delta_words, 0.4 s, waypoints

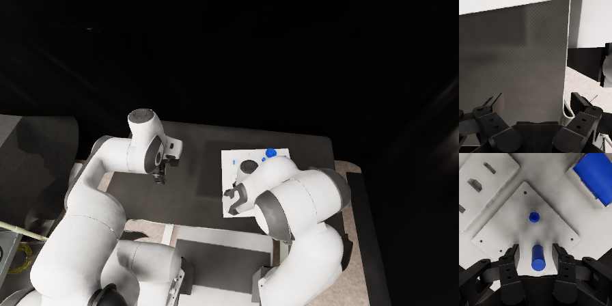R 89 1121 435, 0 100 1, 74 0 -68, 44. L -233 840 432, 1 100 -2, -9 -2 -100, 85. Camera 1156, 1 85 53, 100 -2 0

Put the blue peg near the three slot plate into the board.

R right 2 up 6 near 2 tipaway 0 open 1
